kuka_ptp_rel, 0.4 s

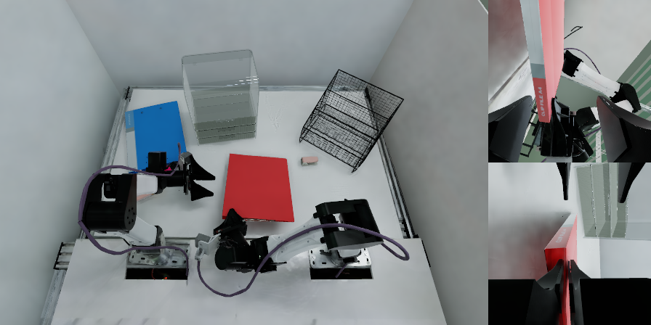R joints 95 102 46 15 61 -36, 107 62 119, 81 49 -33, 42 -9 90, 4. L joints 5 87 23 10 75 -57, 207 133 124, 15 -96 -22, 37 -15 92, 71. Camera -166 17 965, 48 0 -88, 0 -100 0

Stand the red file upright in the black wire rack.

R: PTP_REL {A1 0.14, A2 -0.56, A3 -0.26, A4 -0.21, A5 -0.12, A6 -0.02}
R: GRIP(0.0)
L: PTP_REL {A1 -1.81, A2 4.06, A3 -0.98, A4 8.10, A5 -0.81, A6 -3.00}
L: GRIP(70.0)
